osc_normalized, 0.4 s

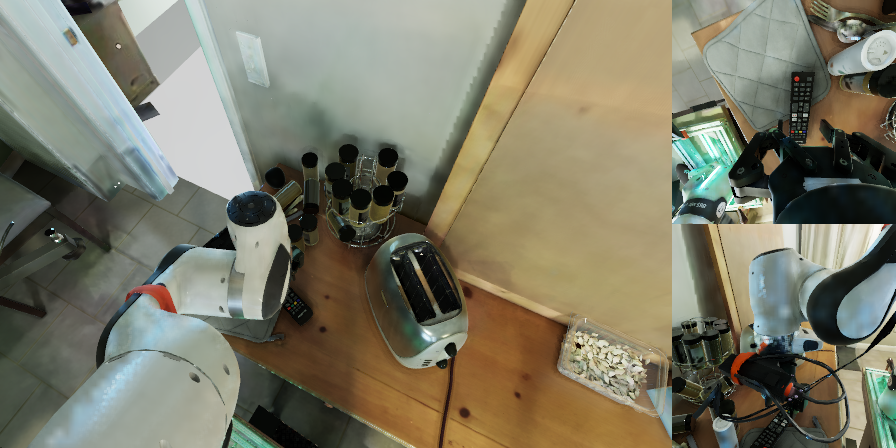R 362 253 74, -1 1 -100, 97 -24 -1, 67. Camera 197 7 853, 41 25 -88, 51 -86 0

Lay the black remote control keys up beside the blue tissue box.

[-0.010, 0.044, -0.041, 0.000, 0.000, 0.000, -0.53]
